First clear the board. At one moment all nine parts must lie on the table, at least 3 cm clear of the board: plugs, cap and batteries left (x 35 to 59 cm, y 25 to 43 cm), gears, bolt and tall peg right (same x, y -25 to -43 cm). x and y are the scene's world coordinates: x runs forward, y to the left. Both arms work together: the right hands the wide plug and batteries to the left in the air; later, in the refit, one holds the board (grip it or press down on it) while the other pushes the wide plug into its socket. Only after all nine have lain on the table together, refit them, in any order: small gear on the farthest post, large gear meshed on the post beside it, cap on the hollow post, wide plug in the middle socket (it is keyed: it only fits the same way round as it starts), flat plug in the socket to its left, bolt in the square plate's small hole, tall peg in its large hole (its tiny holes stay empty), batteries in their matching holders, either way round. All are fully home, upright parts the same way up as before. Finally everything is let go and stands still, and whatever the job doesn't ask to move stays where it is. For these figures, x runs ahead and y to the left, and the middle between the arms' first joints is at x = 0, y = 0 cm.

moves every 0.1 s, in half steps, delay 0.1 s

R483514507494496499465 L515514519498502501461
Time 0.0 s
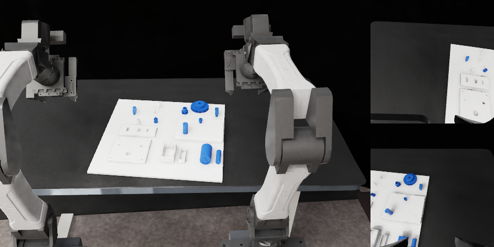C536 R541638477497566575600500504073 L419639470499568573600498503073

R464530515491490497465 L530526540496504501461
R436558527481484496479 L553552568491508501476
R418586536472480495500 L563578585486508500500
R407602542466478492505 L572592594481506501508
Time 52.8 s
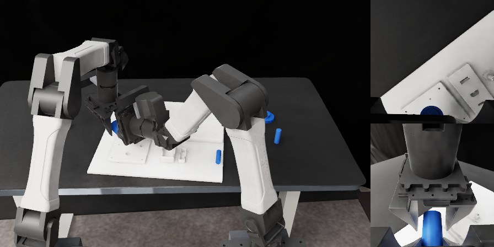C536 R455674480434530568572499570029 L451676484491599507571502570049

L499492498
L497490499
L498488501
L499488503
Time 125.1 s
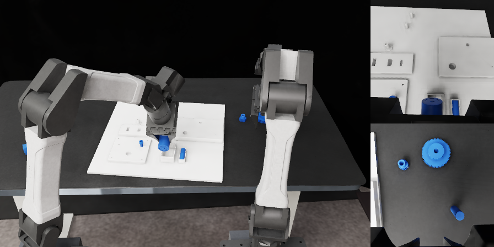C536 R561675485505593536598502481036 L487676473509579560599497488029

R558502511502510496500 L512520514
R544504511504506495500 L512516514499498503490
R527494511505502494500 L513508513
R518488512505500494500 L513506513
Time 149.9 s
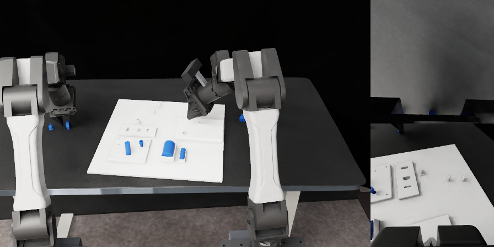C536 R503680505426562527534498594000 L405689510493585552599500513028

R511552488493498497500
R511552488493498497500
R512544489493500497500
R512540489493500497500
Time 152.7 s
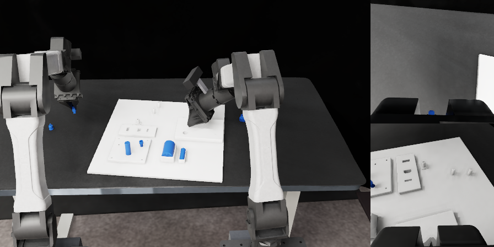C536 R503685504425562524532501595000 L415674513496579561600499508007

R497514499 L624522459490514500494
R497514499 L624516459491512501494
R497514499 L618512460494512502494
R497514499 L612508465495510503494
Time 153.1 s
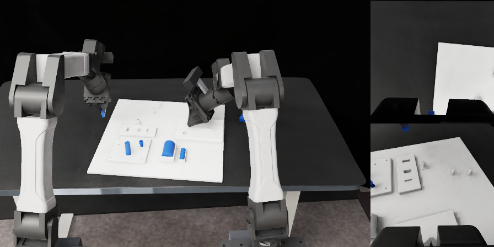C536 R503685504425562524532501595000 L439676509504581558600499495007

R497514499 L581512469490504517494
R497514499 L555516474486500529494
R497514499 L531520496488496532494
R497514499 L511540505488494532494
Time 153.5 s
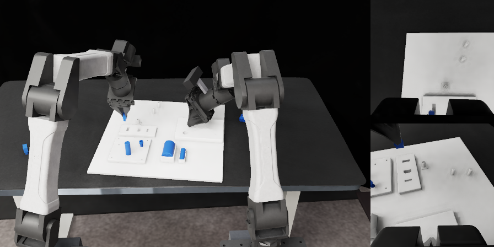C536 R503685504425562524532501595000 L455674503502584554599505488007

R497514499 L491558501487492523494
R497514499 L481560501490494517494
R497514499 L483550500491494511494
R497514499 L486544497491496508494
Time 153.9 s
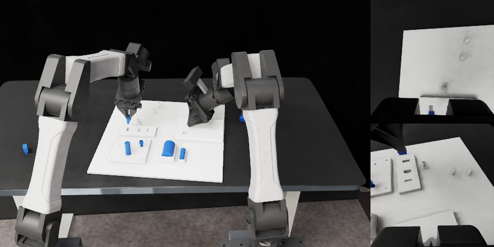C536 R503685504425562524532501595000 L457678503493586550598514489007

R497514499 L489540498493496507494
R497514499 L491536497492498506494
R497514499 L491532497493498505494
R497514499 L492532498493498505494
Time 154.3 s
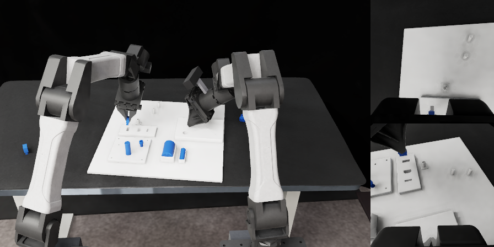C536 R503685504425562524532501595000 L456679503492587549598515489007

R497514499 L492532498493498505494
R497514499 L492532498493498505494
R497514499 L492528498495498503494
R497514499 L494516499
R497514499 L496504501
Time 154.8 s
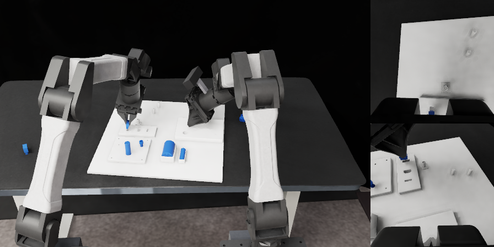C536 R503685504425562524532501595000 L456683503491588547598517489007

R497514499
R497514499
R497514499
R497514499 L497506499498500501494
R497514499 L496508501497498502494
R497514499 L496512501
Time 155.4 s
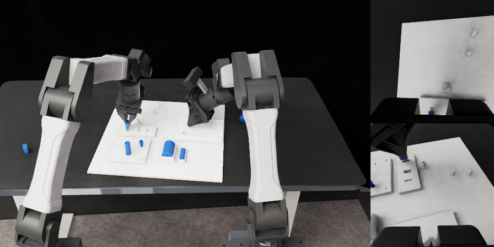C536 R503685504425562524532501595000 L456683503490588547598517489007

R497514499 L498510501
R497514499 L498506501
R497514499 L500504500498500501494
R497514499 L500504500
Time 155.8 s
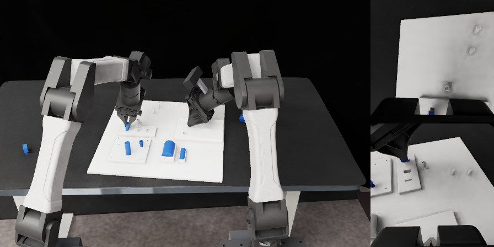C536 R503685504425562524532501595000 L455685503489588546598518489007

R497514499
R497514499 L498504501
R497514499
R497514499 L500504500
R497514499
R497514499 L499504498
R497514499 L499504498
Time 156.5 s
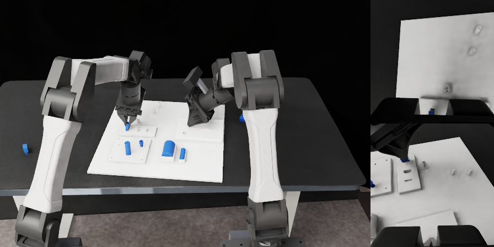C536 R503685504425562524532501595000 L455685503489588546598518489007

R497514499 L499504498
R497514499
R497514499
R497514499
R497514499
R497514499
R497514499
R497514499
R497514499
R497514499
R497514499
R497514499 L504504499
R497514499 L507504500
R497514499 L508504502
R497514499 L507504503
R497514499 L505504504
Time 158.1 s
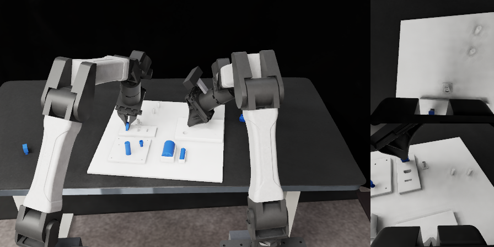C536 R503685504425562524532501595000 L455685503488588545598518489007

R497514499 L507506503
R497514499 L507506503
R497514499 L509506503
R497514499 L508506502
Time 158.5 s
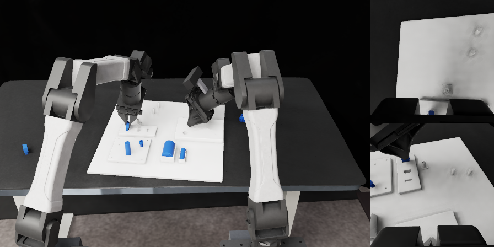C536 R503685504425562524532501595000 L455685504488588545598519490007

R497514499 L508506502
R497514499 L508506502
R497514499 L508506502
R497514499 L504504502502500492494
R497514499 L501504502503500486494
R497514499 L503504501505500482494
R497514499 L503504498507500478494
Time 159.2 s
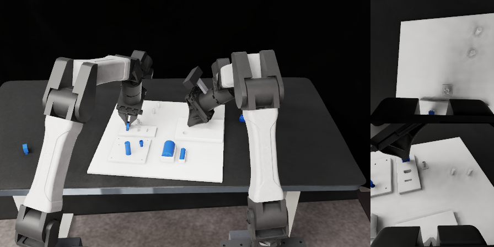C536 R503685504425562524532501595000 L456685504488588546598519490007

R497514499 L503504498506502474494
R497514499 L503504498505502472494
R497514499 L502506496503502476494
R497514499 L502508496503500479494
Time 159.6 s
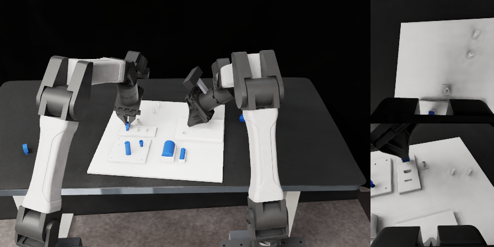C536 R503685504425562524532501595000 L455685504494587549599512490007

R497514499 L501510497502500482494
R497514499 L499512496500500483494
R497514499 L499508496501500484494
R497514499 L499504496501500487494
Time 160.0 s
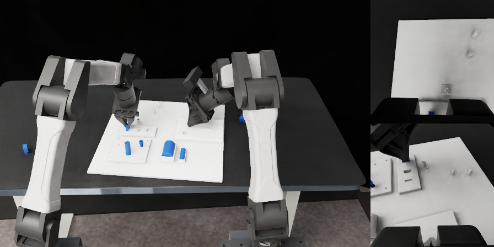C536 R503685504425562524532501595000 L455687504499587549599506490007

R497514499 L499502496502500489494
R497514499 L499500496500500490494
R497514499 L499500496500500490494
R497514499 L499500496502500492494
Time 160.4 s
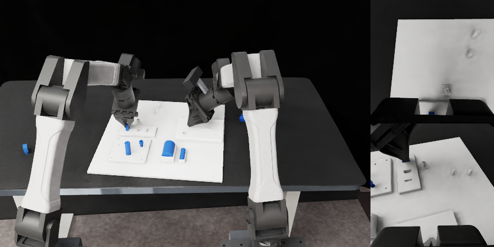C536 R503685504425562524532501595000 L455687504501587549599505490007

R497514499 L499500496502500492494
R497514499 L499500496502500492494
R497514499 L499500496502500492494
R497514499 L499500496502500492494
R497514499 L499500496502500492514
R497514499 L499500496500500493510
R497514499 L499500496500500493509
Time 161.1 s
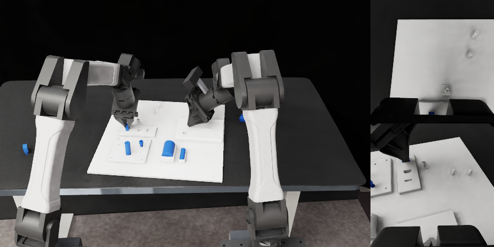C536 R503685504425562524532501595000 L455687504502587550599504490014

R497514499 L503500493500500493500
R497514499 L500498493
R497514499 L498498494
R497514499 L498498494
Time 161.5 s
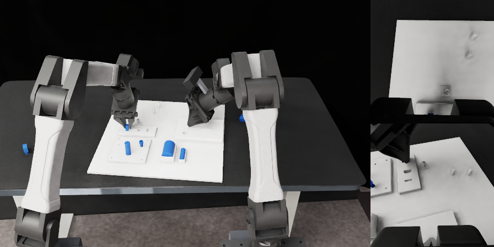C536 R503685504425562524532501595000 L455687504504586550599502489015

R497514499 L499446498511498495500
R497514499 L499394503523498491500
R497514499 L493366497526498489500
R497514499 L490340500534498489500
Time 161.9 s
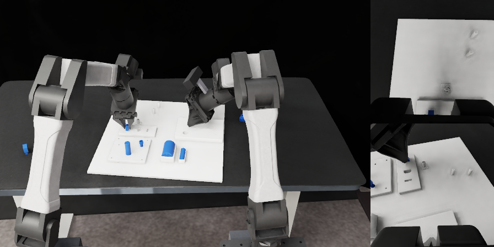C536 R503685504425562524532501595000 L455685503504586551599501490015

R497514499 L459362487528492491500
R497514499 L431402470520486494500
R497514499 L393456457508480497500
R497514499 L373484449502476499500
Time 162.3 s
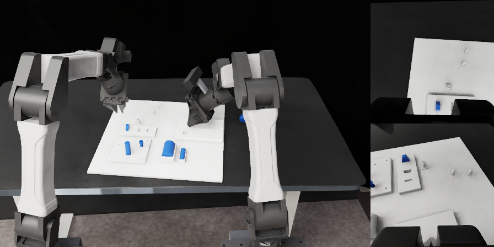C536 R503685504425562524532501595000 L448670500505580560600498494015

R497514499 L363494446500474500500
R497514499 L365488447503476501500
R497514499 L372482452506478501500
R497514499 L379482457504480502500
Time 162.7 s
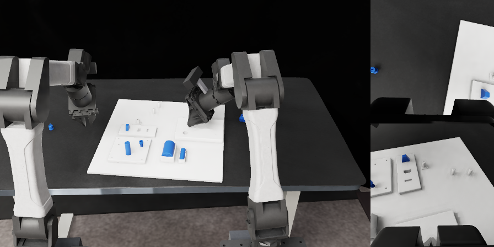C536 R503685504425562524532501595000 L425676490494584554599498513015

R497514499 L381482458504482502515
R497514499 L382484455505482504515
R497514499 L385480455505482504505
R497514499 L391476458506484505500
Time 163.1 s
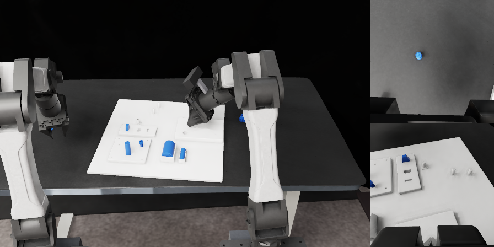C536 R503685504425562524532501595000 L404680482487586549596499528031

R497514499 L406472465506488505500
R497514499 L418472469506492505500
R497514499 L435472476506496505500
R497514499 L448472480506498505500
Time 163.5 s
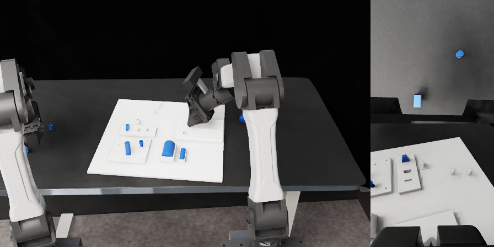C536 R503685504425562524532501595000 L387682475481587546592499539030

R497514499 L472472490506502505500
R497514499 L488472496506504505500
R497514499 L498472501506506505500
R497514499 L498472501506506505500
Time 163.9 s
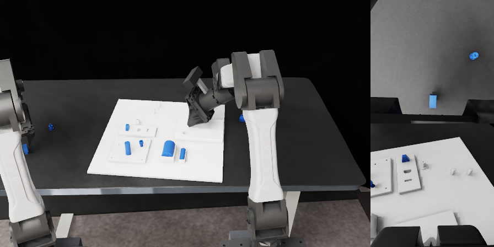C536 R503685504425562524532501595000 L383682473480587545591500541030

R497514499 L498472501506504505500
R497514499 L498472501506504505500
R497514499 L498472501508504504500
R497514499 L498476501505502504500
